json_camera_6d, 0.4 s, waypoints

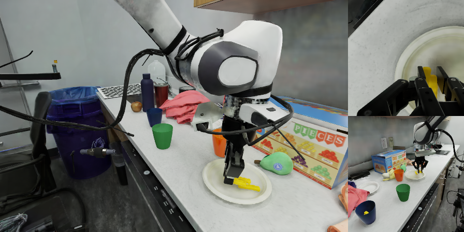R 139 154 449, -6 93 38, 22 -35 91, 23. Camera 357, -1 -93 -37
{"arm": {"position": [0.139, 0.154, 0.449], "rotation": [-0.973, -0.138, 0.184, 0.222, -0.354, 0.909], "gripper": 0.023}}

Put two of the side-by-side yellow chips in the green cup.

{"arm": {"position": [0.039, 0.034, 0.537], "rotation": [-0.827, -0.562, -0.025, 0.220, -0.364, 0.905], "gripper": 0.000}}
